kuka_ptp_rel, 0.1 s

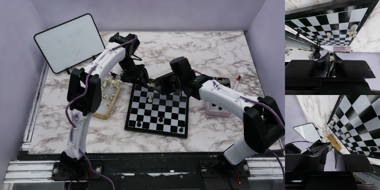R joints 34 90 60 -17 -4 99, 334 -26 136, 53 43 -74, -70 -28 -66, 27. L joints -27 129 116 -78 27 -97, 344 15 117, -22 -38 -90, 94 -34 -9, 18. Camera -169 45 953, 48 -1 -88, -2 -100 1

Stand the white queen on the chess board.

R: GRIP(26.1)
L: GRIP(0.0)
